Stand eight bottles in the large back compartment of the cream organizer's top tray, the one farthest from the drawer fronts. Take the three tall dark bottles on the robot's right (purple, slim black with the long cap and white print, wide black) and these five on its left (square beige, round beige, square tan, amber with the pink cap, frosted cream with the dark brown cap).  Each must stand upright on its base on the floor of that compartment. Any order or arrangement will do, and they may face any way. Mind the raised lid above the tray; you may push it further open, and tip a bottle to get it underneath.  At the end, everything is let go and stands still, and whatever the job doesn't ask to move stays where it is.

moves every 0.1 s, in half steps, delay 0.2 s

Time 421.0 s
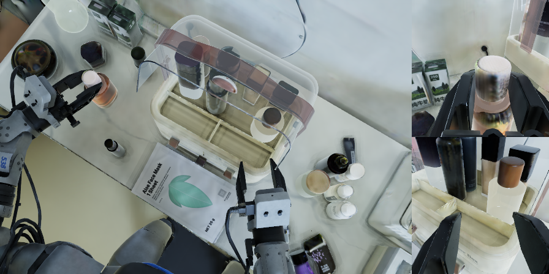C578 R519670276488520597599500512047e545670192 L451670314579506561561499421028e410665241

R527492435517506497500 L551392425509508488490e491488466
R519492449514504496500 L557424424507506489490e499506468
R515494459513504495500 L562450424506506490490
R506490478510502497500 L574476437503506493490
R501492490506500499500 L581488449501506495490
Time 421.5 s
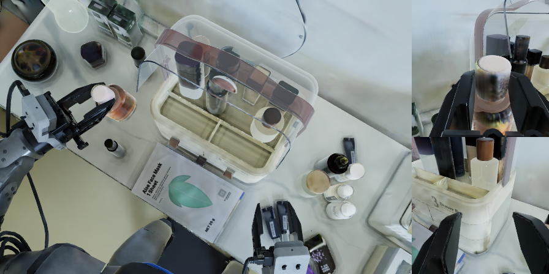C578 R525672260494515599600501506047e540665169 L463647298583493555555500417027e407661235

R499494498 L589500477500504496490
L593508496
R496502498e509486499 L584514513
R496504498e512486500 L574524519492494502490
R496504498 L561528517490490503490
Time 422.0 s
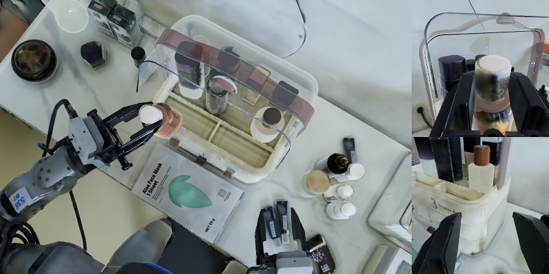C578 R526671258494511599600499506047e538663166 L483642290586487550550501413027e409663243

L554530517490490506490
L545530513490490506490
L538528510492490507490
L531526509492490507490
L530524508493490509490
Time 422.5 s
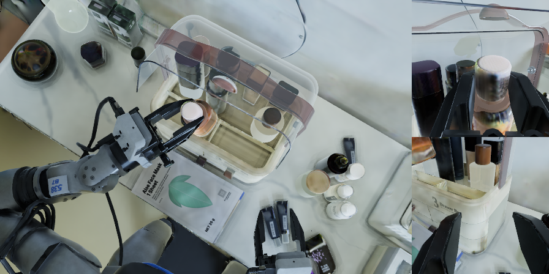C578 R526671258494511599600499506047e539662166 L497644292584490553553499415027e417661259

Re511486503 L528522509495490508490
Re512486505 L528522509493488509490
L528522511494486510490
L528520511496486509490
L530522515496484509490
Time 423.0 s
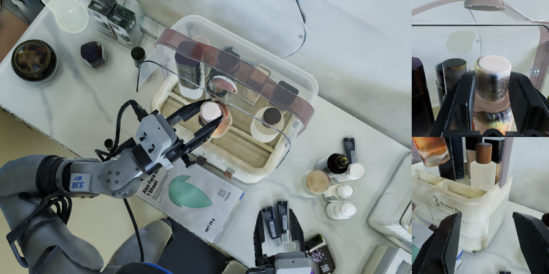C578 R526671258494512599600499507047e540660166 L504645292581494558558498419027e425663267

L531520517496482509490
L531514521496480509490
L530516524497478511490
Re512488505 L530518531495474512490
Re512486505 L529518534495472512490
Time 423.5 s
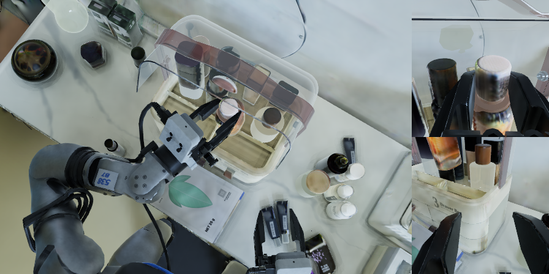C578 R526671258494511599600499506047e541660166 L511647295574499567567497426027e438666273

L524520537497470511490
L521524536498472508490
L518526531500474507490
L516524523500476507490
L513524513503482505490
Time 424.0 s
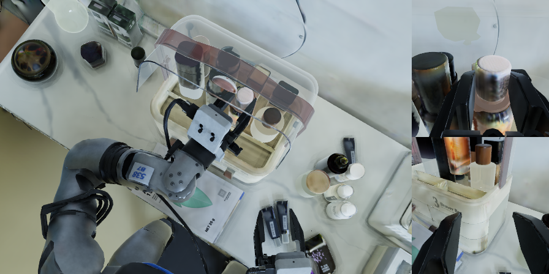C578 R526671258494511599600499506047e542658167 L516652301561508579579498439027e450668275

L511524507504488502490
L507526503505492501490
Re510488506 L506526499504496500490
Re510486506 L503524498507500500490e501530478
L507520496506502499490e501530478
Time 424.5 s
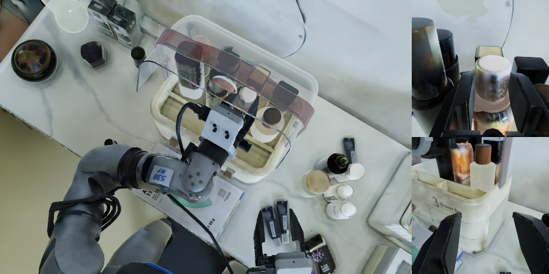C578 R526671258494512599600499506047e542658167 L518660303551512585586499449028e455671273

L506504499509500499490
L504500500507500503490
L504500500
L505500497
L505500497
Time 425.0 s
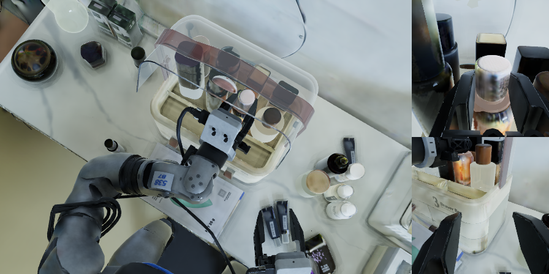C578 R526671258494511599600499506047e543657167 L518663303551511585586498449028e454675270

L505500497
L503500498
hold
hold
hold
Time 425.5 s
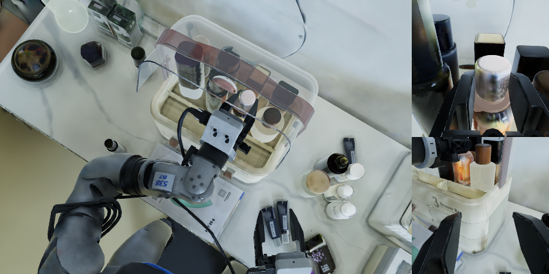C578 R526671258494512599600499506047e543657167 L518663303551510585586500449028e454675270

hold
hold
L500500500500500500514
L502500499500500500510
L500500500501500497507
hold
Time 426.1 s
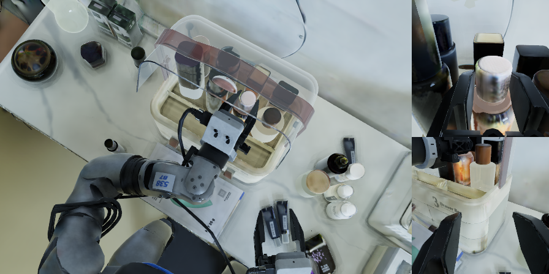C578 R526671258494512599600499506047e543657167 L518663303551510585586501448034e454675270

hold
hold
L492500486
L484498472
L477496465498504501500
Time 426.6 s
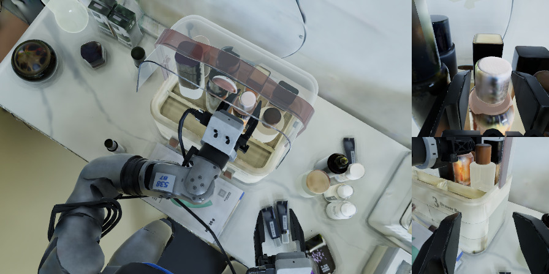C578 R526671258494512599600499506047e543657167 L518663303551509585586500448037e454675270

L472498465498508504500
L465500472497514502500e461512486
L459500478496516500500e447510485
L455498487496518500500
L455494494498516501500
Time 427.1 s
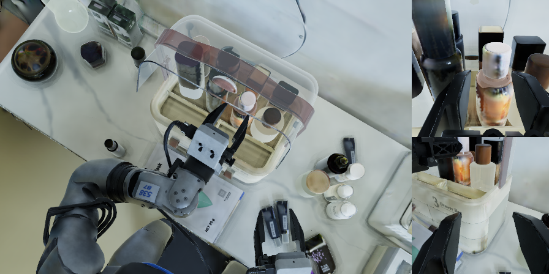C578 R526671258494512599600499506047e543657167 L512663297555511583583501445037e448676268

L448498498496516500500
L441498503496516498500
L435498504497516495500
L435494504499514494500
L438490502502512492500
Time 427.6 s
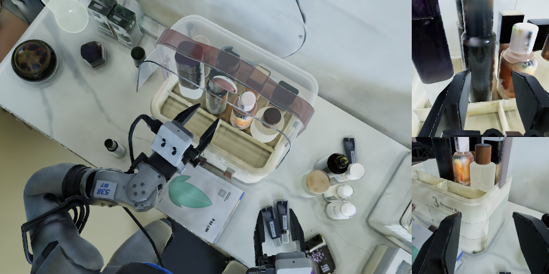C578 R526671258494512599600499506047e543657167 L499666297563516576577502436037e430673263

L442486500507510491500
L442484497509506492500
L440486494512504493500
L438488486510502494500
L436492482511502496500
